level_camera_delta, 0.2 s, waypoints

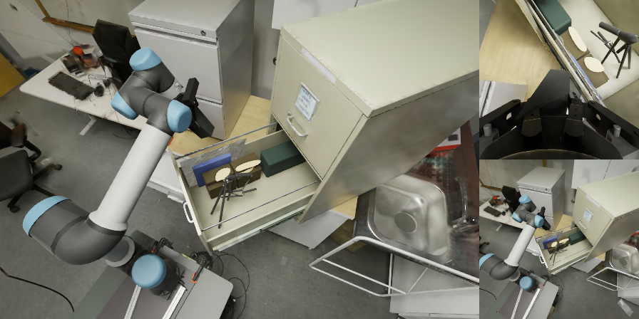R -168 640 606, 36 93 9, -15 15 -98, 36. Camera 1114, -1 83 55, 100 1 0

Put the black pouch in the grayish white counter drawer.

R449555518492516497464
